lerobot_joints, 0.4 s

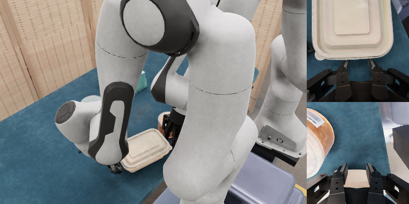R joints 47 15 15 -145 120 180 2, 249 84 45, 11 32 -94, -95 30 -1, 34. L joints -4 6 16 -159 -38 149 111, 315 289 43, -11 -32 -94, -95 31 0, 34. Camera -151 606 820, 51 -55 -66, -74 -68 0
{"right_j1.pos": 46.7, "right_j2.pos": 15.3, "right_j3.pos": 15.2, "right_j4.pos": -145.3, "right_j5.pos": 120.1, "right_j6.pos": 180.2, "right_j7.pos": 2.4, "right_grip.pos": 41, "left_j1.pos": -4.0, "left_j2.pos": 5.8, "left_j3.pos": 16.1, "left_j4.pos": -159.4, "left_j5.pos": -38.2, "left_j6.pos": 148.6, "left_j7.pos": 111.0, "left_grip.pos": 40}

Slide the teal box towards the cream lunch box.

{"right_j1.pos": 40.5, "right_j2.pos": -9.1, "right_j3.pos": 21.9, "right_j4.pos": -166.1, "right_j5.pos": 71.3, "right_j6.pos": 172.8, "right_j7.pos": 52.6, "right_grip.pos": 41, "left_j1.pos": -0.9, "left_j2.pos": -7.7, "left_j3.pos": 19.8, "left_j4.pos": -158.1, "left_j5.pos": -19.9, "left_j6.pos": 137.0, "left_j7.pos": 97.5, "left_grip.pos": 40}
